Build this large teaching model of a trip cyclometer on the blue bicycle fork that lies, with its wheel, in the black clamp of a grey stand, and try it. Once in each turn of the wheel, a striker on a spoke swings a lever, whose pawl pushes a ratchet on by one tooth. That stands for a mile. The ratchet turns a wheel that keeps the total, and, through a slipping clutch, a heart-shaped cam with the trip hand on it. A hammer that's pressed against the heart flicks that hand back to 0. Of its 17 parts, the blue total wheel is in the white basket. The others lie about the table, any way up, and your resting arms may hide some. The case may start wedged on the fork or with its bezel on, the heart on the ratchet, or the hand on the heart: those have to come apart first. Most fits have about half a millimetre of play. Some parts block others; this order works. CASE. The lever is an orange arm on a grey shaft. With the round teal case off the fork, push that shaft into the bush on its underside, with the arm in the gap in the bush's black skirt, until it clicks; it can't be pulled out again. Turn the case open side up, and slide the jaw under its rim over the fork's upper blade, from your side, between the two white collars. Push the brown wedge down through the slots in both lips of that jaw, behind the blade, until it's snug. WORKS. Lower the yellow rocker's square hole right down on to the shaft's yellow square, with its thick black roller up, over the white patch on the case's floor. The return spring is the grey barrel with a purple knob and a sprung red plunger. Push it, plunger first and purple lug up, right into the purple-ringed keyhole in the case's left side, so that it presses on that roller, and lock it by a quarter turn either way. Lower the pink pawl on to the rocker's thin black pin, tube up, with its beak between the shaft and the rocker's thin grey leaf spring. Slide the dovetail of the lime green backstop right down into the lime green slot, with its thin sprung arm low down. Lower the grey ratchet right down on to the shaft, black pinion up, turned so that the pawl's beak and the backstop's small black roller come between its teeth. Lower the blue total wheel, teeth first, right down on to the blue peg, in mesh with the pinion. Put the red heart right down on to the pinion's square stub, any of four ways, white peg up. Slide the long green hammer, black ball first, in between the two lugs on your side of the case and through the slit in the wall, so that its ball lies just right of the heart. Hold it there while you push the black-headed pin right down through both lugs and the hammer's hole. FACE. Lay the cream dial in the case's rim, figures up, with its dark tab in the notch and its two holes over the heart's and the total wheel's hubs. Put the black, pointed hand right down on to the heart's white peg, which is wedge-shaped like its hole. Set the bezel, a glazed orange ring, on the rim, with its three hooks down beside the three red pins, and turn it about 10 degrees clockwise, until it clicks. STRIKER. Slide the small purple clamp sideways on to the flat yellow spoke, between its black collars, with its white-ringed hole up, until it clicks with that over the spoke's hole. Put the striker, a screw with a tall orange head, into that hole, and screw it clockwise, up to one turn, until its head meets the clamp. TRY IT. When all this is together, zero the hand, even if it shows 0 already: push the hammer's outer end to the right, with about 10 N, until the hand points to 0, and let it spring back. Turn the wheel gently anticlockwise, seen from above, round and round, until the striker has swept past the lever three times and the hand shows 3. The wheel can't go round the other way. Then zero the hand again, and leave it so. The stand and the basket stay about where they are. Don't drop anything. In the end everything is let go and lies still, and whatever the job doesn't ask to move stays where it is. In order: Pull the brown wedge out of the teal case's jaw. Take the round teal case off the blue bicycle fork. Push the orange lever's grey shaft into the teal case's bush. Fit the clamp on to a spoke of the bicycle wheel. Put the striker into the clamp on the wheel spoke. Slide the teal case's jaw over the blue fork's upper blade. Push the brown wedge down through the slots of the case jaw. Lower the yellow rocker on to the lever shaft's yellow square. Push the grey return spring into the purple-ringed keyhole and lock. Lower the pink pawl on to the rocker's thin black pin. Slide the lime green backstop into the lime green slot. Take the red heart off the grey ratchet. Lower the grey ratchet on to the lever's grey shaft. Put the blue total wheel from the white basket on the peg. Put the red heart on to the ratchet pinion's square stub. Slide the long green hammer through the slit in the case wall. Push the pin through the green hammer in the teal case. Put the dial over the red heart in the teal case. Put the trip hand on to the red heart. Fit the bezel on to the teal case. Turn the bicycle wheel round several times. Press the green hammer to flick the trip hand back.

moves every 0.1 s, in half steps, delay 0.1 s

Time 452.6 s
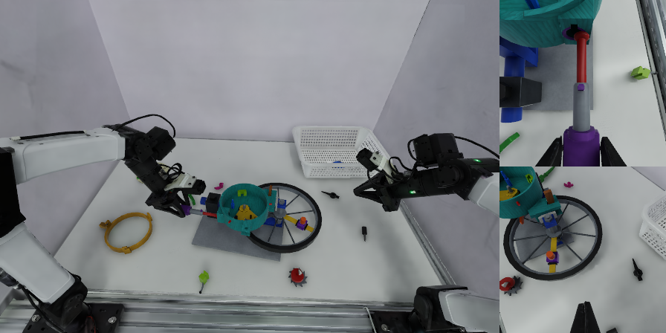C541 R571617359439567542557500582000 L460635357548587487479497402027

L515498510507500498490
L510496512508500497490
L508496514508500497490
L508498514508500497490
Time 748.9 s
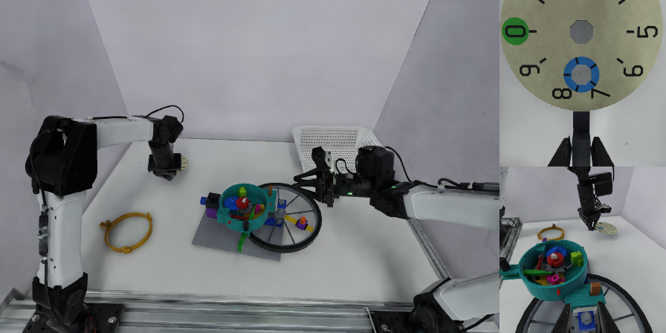C541 R533614365408526529530496595023 L431651408494597523599504512013

R584528517482524470500 L557410485506544496490
R587530503480522469500 L556410481506544496490
R589532497478520468500 L553412479506544496490
R593528486476520467500 L552410477508544495490
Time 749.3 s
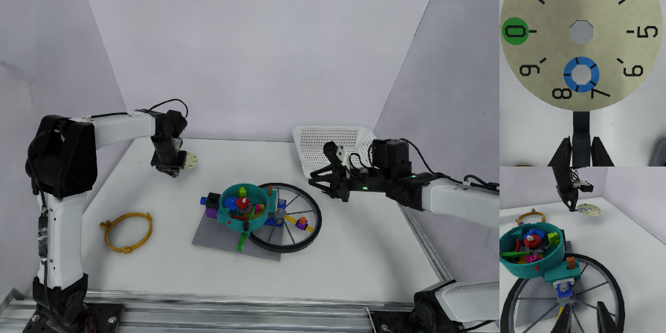C541 R545615369417538540542496591023 L437646406498597523600503493013

R592530473473518469500 L552410475508544495490
R591532462471518470500 L552410475508544495490
R590530448468516471500 L552408475508544495490
R587528439468514473500 L552410470508544495490
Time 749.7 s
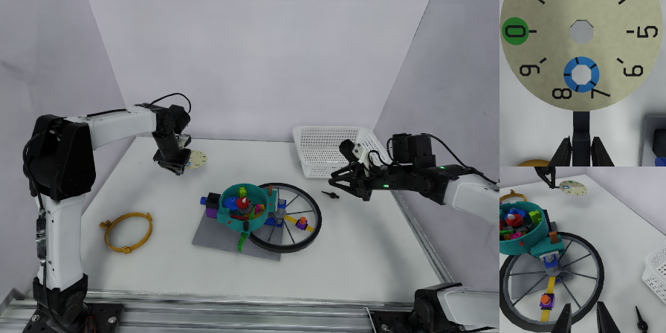C541 R559614368428551547552495585023 L443641404503598522597503475013

R586526432466514472500 L551410468508544495490
R560526442469508480500 L540420472509534493490
R534528455475502486500 L543414465509540493490
R512528468479498492500 L546408457510546491490
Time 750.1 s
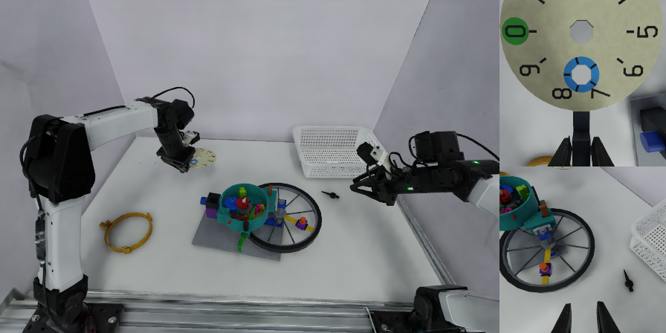C541 R571614362438562548558495581023 L448636401507598521591502458013

R504526478484498496500 L554400448512556492490
R503520486487498500500 L560394442512562490490
R502516490489498500500 L560396437512564490490
R502514490489498500500 L556400436512564490490
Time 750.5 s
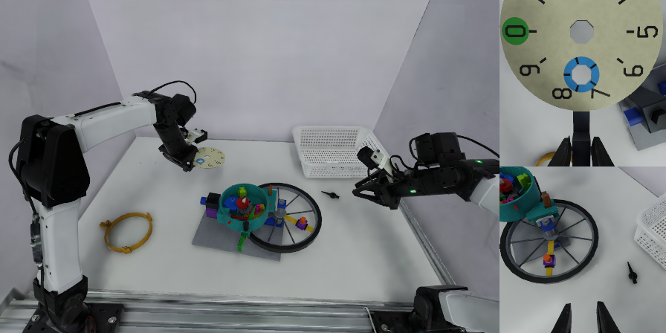C541 R572616359439565545558497582023 L453629396513597519579502439013

R499512491491500501500 L554410435510564491490
R498510495493500502500 L553414432510566491490
R498506499 L553418432508566490490
R498504499 L552420430508566490490
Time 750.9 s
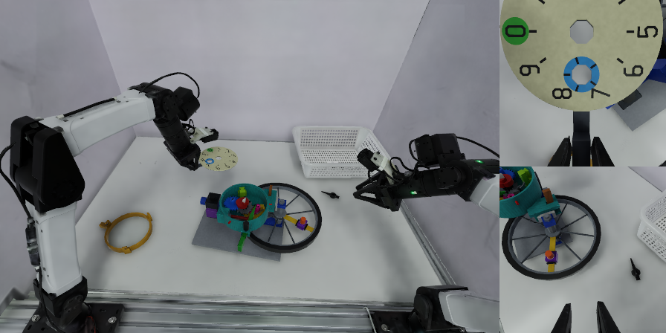C541 R572617358440567543558499582023 L460622389519597516559502419013

L550426429507566488490
L551430427507566488490
L548442424504566489490
L548450424504566489490
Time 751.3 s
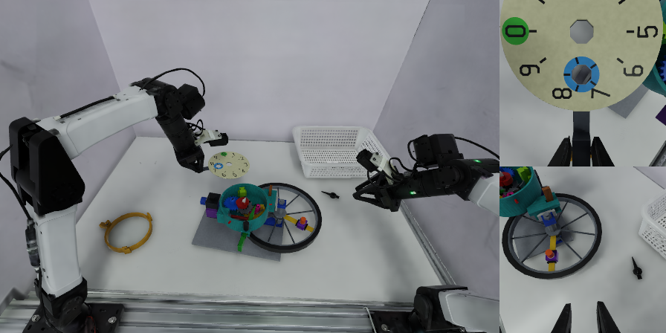C541 R572617358440568543558500582023 L467618382525596509530501405013

L547462421504566489490
L545472421502566488490
L533472435502550488490
L527480435500546489490
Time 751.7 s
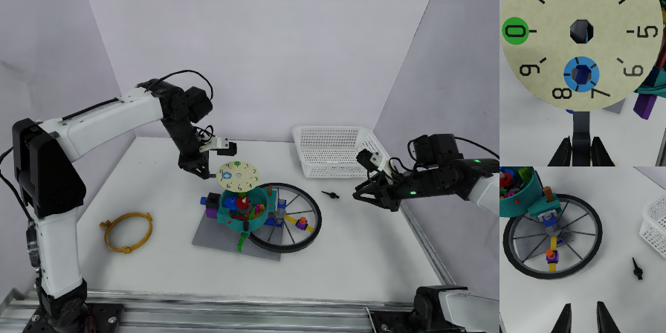C541 R572617358439567542557500582023 L473618375527596503505501400013

L521484439500540489490
L521484439498540489490
L522480446500534489490
L522478459500524487490
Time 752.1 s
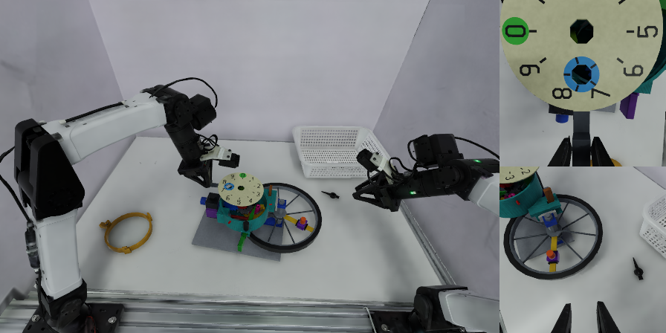C541 R572617358439567542558501582023 L475621369528596496487499401013

L515482467500516489490
L513488471500510489490
L514486475502508488490
L513488477502508490490
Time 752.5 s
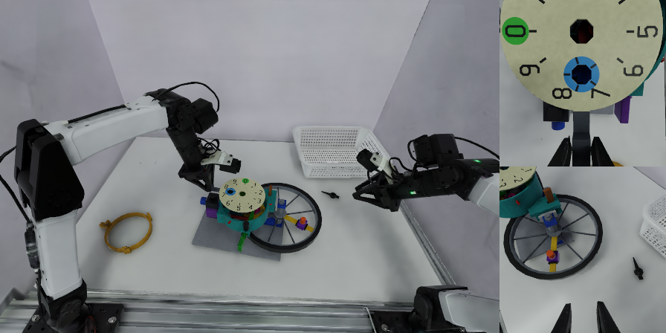C541 R572617358439567542558501582023 L475622368528596494483499402013

L510492478501508492490
L510490478500506494490
L508490478500506494490
L506488479500506496490
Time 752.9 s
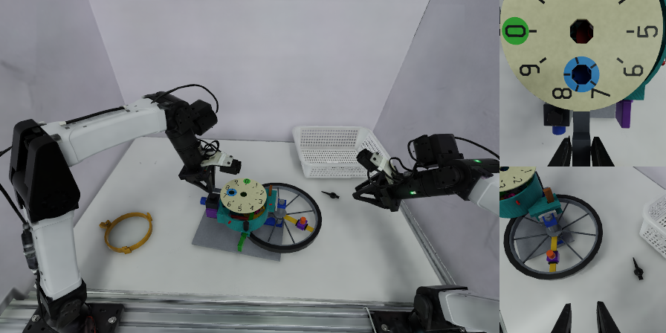C541 R572617358439567542558501582023 L476623368531595494481500402013

L504488478499506497490
L504488478
L504486478
L504488478
L503488480
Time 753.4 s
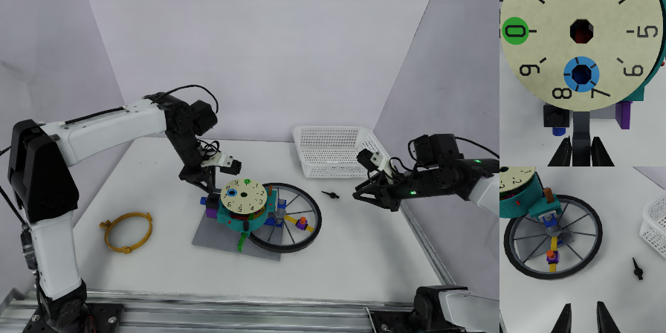C541 R572617358439567542558501582023 L477623367531595494480501402013

L499488487
L498488495
L498490499
L499494502
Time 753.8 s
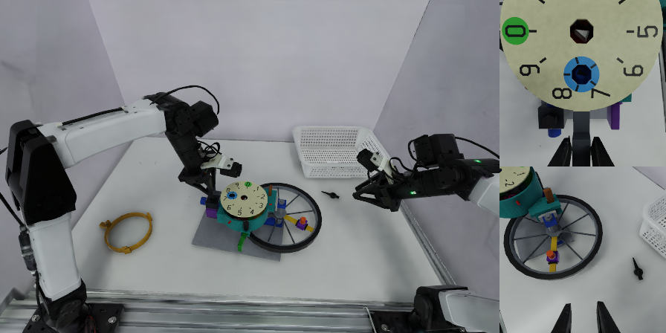C541 R572617358439567542558501582023 L477622365531595493478500402013

L501494503
L502496505
L502496505
L500496504
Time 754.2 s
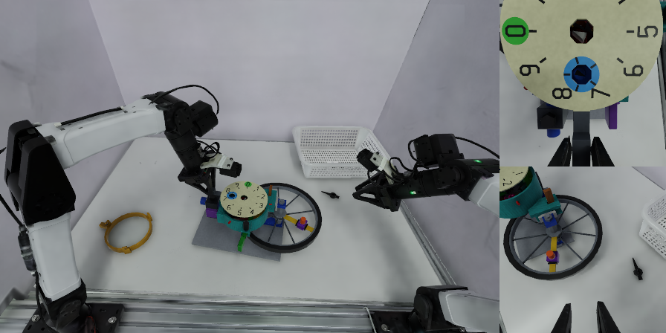C541 R572617358439567543558500582023 L477622364531595492478499402013

L503496503
L503496503
L503498503
L501498503
L501498503
L501498503
L503498503
L503500503503498499490
L503500503
L503502503
L502506505
L500510504
L499514502
L497518501
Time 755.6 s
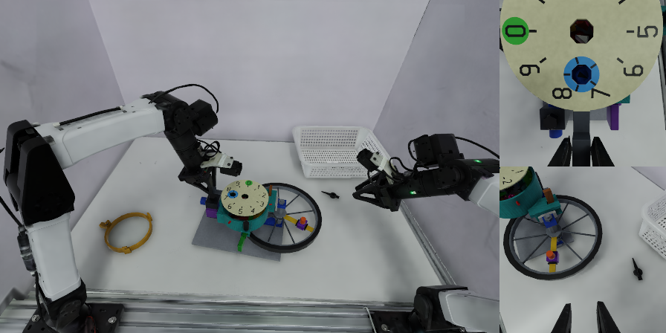C541 R572617358439567543558500582023 L478621365533594494478501402013

L496522499
L496524499
L498528499
L498530499
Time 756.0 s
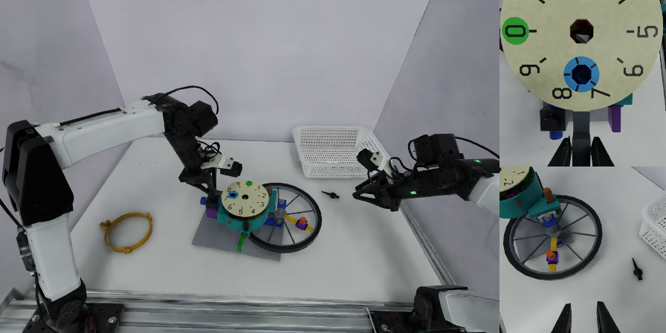C541 R572617358439567543558500582023 L478622365533594494478501402013

L498532499
L496530499
L498522499
L497516501
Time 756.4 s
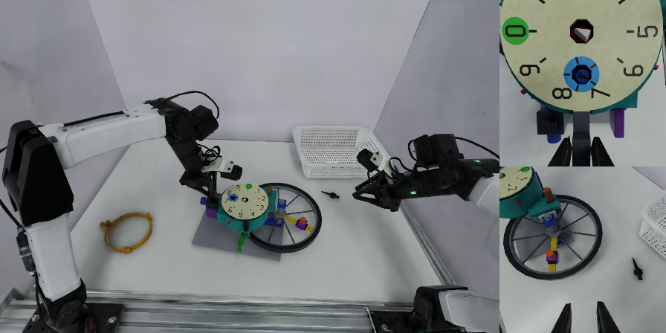C541 R572617358439567543558500582023 L478625365532594494478501402013

L498512499
L496512499
L496512499
L496512499
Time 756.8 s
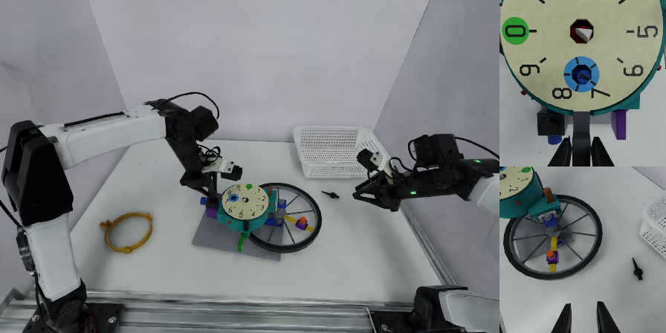C541 R572617358439567543558500582023 L478625365533594494478501402013

L496510499
L496510499
L496510499
L496508499
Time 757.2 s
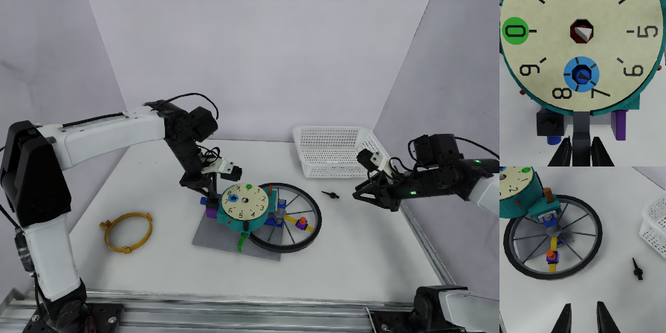C541 R572617358439567543558500582023 L478626365533594494479502402013

L498508499
L498508499
L496508500
L496508500
L496508500
L498508499
L498508499
L498508499
L498508499
L500504500
L502502501
L501502503499502502490
L501502503499504502490
L499502502
L498502499
L494502498499500502490
L492502499499498502490
L492502499499496502490
L493502497499494502490
L494502498
L498502499
L497502501501500503490
